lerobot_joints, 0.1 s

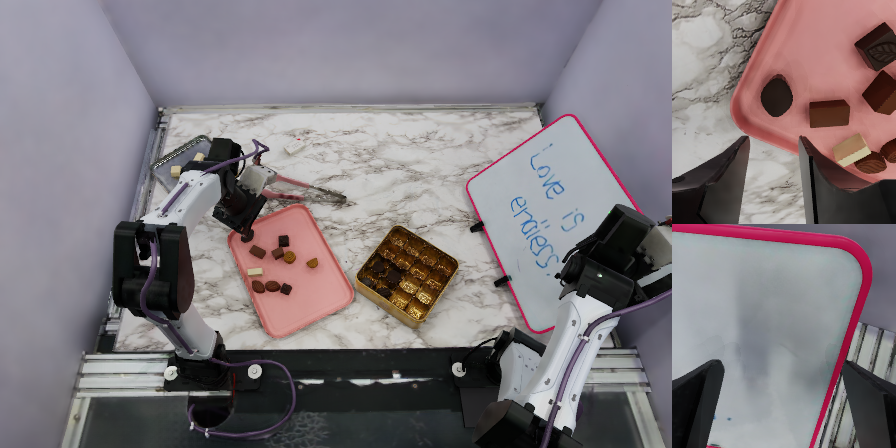R joints -35 40 47 -42 31 21, 138 -490 219, 28 -82 -50, -95 -32 0, 88. L joints -7 95 67 -47 8 27, 321 266 73, 24 -16 -96, -56 -83 0, 36. Camera -176 45 953, 50 0 -87, -1 -100 0
{"right_j1.pos": -34.7, "right_j2.pos": 40.1, "right_j3.pos": 46.5, "right_j4.pos": -41.7, "right_j5.pos": 31.3, "right_j6.pos": 20.6, "right_grip.pos": 100, "left_j1.pos": -6.7, "left_j2.pos": 95.4, "left_j3.pos": 67.3, "left_j4.pos": -46.5, "left_j5.pos": 7.9, "left_j6.pos": 27.1, "left_grip.pos": 41}

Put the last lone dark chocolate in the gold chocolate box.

{"right_j1.pos": -34.7, "right_j2.pos": 40.1, "right_j3.pos": 46.5, "right_j4.pos": -41.7, "right_j5.pos": 31.3, "right_j6.pos": 20.6, "right_grip.pos": 100, "left_j1.pos": -6.5, "left_j2.pos": 96.0, "left_j3.pos": 65.4, "left_j4.pos": -42.1, "left_j5.pos": 9.9, "left_j6.pos": 29.0, "left_grip.pos": 40}
